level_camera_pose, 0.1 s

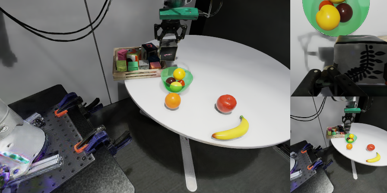R 110 313 646, 1 100 -1, -100 1 -1, 68. Camera 493, 0 71 70, 100 0 0
R527578411501600499400501499068

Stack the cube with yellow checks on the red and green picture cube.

R519576418502600502400502505027
